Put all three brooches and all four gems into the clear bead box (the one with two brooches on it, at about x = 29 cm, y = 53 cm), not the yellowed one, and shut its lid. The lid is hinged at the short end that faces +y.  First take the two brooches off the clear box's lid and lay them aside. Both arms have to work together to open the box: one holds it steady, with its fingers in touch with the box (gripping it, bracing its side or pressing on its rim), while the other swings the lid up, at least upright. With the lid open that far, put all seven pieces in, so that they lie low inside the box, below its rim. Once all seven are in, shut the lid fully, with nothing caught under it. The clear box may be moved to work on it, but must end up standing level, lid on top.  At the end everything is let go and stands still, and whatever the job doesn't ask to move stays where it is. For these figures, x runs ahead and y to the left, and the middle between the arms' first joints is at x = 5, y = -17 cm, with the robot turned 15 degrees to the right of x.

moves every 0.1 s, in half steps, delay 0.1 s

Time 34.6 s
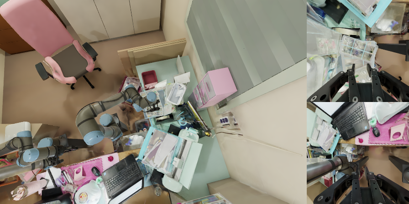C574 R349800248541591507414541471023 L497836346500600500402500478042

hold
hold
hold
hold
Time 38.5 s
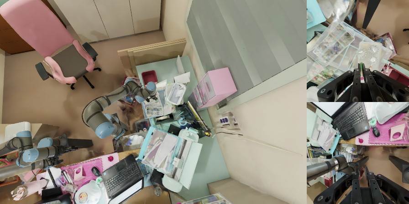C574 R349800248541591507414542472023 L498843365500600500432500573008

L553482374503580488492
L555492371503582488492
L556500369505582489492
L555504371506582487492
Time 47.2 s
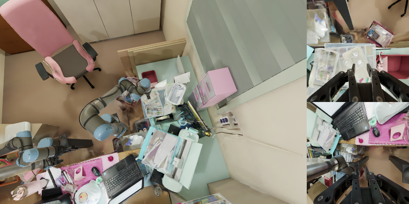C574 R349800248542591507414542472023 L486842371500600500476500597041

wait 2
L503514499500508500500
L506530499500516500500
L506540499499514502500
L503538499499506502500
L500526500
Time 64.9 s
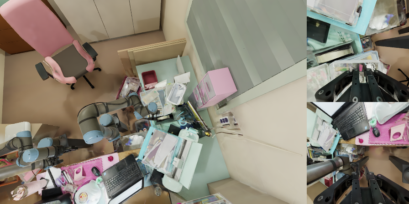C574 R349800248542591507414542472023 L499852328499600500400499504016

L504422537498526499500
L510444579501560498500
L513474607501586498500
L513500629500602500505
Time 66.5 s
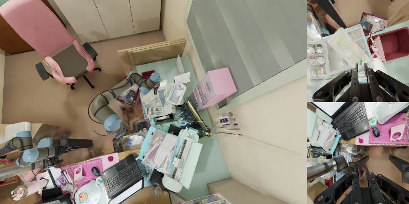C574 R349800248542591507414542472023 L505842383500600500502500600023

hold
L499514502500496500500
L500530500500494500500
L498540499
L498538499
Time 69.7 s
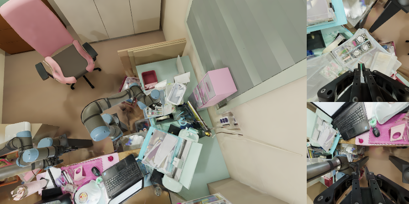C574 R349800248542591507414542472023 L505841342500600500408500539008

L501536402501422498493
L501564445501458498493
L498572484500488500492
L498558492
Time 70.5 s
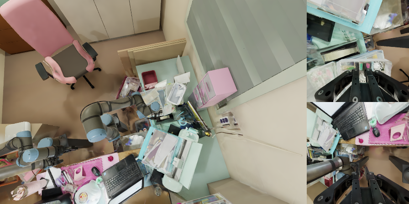C574 R349800248542591507414542472023 L505854329500600500400500503018

hold
hold
hold
L500472500
L500444500500504500500
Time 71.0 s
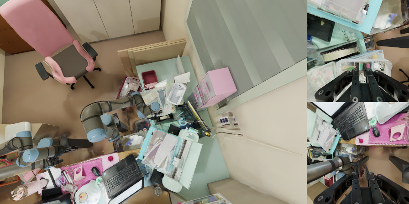C574 R349800248542591507414542472023 L505854329500600500400500503016

L506414502500542500495
L512408503500580500495
L517412507500610500490
L517420507500614500495
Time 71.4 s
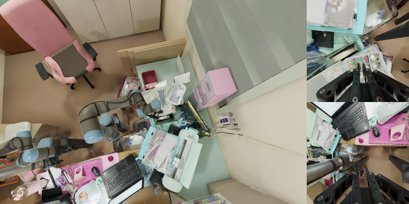C574 R349800248542591507414542472023 L507840329500600500406500534011

L526422508500618500491
L533418505500618500495
L560408504500608500494
L580402498500598500500
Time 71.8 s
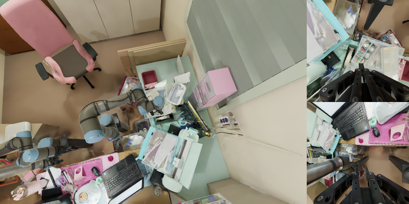C574 R349800248542591507414542472023 L512825331500600500454500589002

L606408496498578499500
L614418494500562500500
L604450495500532500500
L587474496500514500500
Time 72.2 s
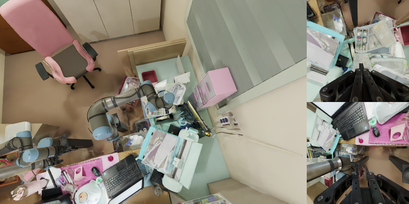C574 R349800248542591507414542472023 L531808330500600500500500600001

L545498497
L520500499
hold
hold
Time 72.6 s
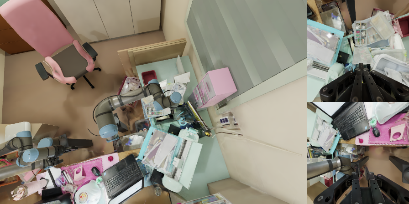C574 R349800248542591507414542472023 L539806330500600500503500600001

L524504497
L550506497
L560522497
L552540498
L508552498
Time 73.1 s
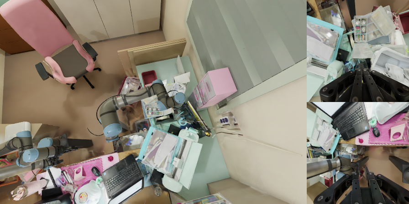C574 R349800248542591507414542472023 L548810330500600500503500600001

L472552498
L428526500
L411498503
L401482504
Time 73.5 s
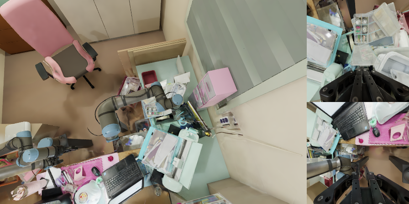C574 R349800248542591507414542472023 L539815330500600500503500600001

L400488503
L401502504
L401510504
L406528504
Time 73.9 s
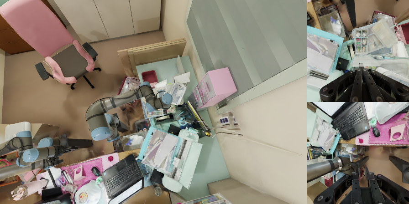C574 R349800248542591507414542472023 L520815330500600500503500600001

L407536503
L415552501
L422558501
L434572502
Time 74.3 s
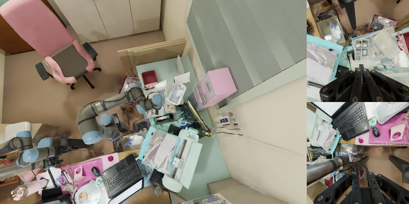C574 R349800248542591507414542472023 L505824331500600500503500600001

L440578503
L453588502
L460592502
L473580501
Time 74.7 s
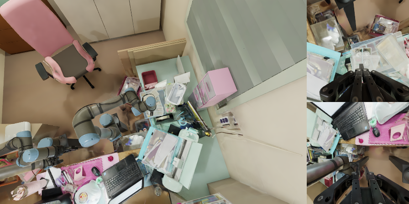C574 R349800248542591507414542472023 L495839331500600500503500600001

L481564499
L491538499
L496526499
L500514500
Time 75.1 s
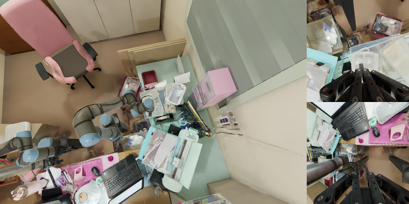C574 R349800248542591507414542472023 L493848331501600500503500600001

L500514500
L498508499
L498504499
L498504499
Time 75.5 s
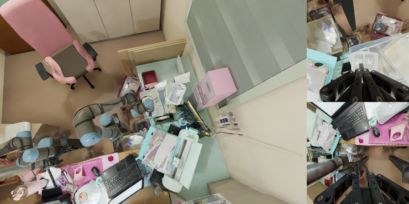C574 R349800248542591507414542472023 L493849331501600500503500600001

L498504499
L498504499
L497502498
L497502498
L497504498
L498504499
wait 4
L498480499499500502514
L498456499499500502507
L522420503500500500534
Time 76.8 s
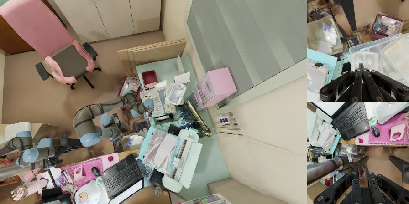C574 R349800248542591507414542472023 L493846331500600499503501600013

L546402507501500498522
L571392509500500500540
L579396512500500500540
L573412510500500500540
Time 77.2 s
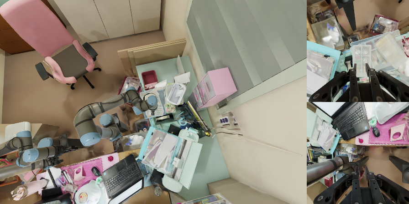C574 R349800248542591507414542472023 L503828333500600500503500600045

L559430508500500500540
L532464502500500500531
L513484502500500500519
L499500497500500500507
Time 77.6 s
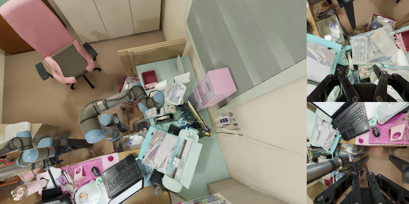C574 R349800248542591507414542472023 L511819334500600500503500600087

L500498500
hold
hold
hold
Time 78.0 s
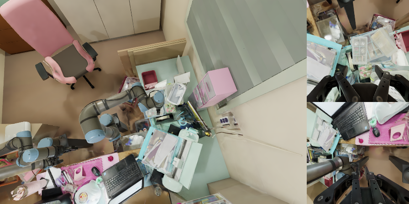C574 R349800248542591507414542472023 L511819334500600500503500600087

hold
hold
hold
hold
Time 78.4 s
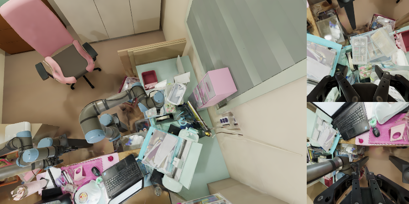C574 R349800248542591507414542472023 L511819334500600500503500600087

hold
hold
hold
hold
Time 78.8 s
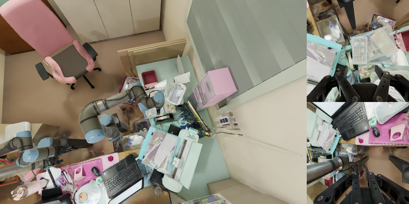C574 R349800248542591507414542472023 L511819334500600500503500600087

done
